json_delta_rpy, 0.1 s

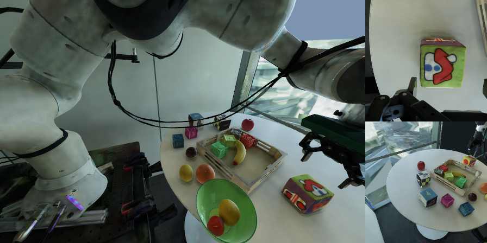R 699 -294 132, 0 2 -100, 13 99 2, 88. Camera 226 -364 427, 33 81 -48, 93 -36 2

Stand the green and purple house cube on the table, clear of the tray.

{}
